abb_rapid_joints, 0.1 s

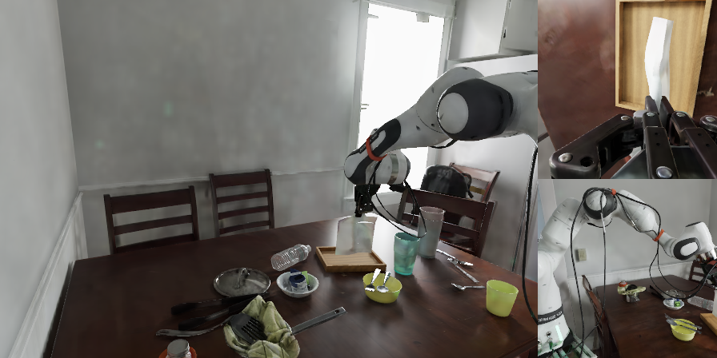R joints -30 37 -12 -92 11 154 -89, 517 610 214, 31 30 -90, -65 -62 -44, 9. Camera -562 178 581, 77 61 -22, 62 -78 2
MoveAbsJ [-29.6,36.8,-11.6,-92.3,10.8,154.3,-89.0], vmax, fine, tool0;
g_MoveTo 8.6;

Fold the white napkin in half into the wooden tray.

MoveAbsJ [-29.8,38.1,-11.4,-91.2,10.9,154.6,-89.1], vmax, fine, tool0;
g_MoveTo 0.1;
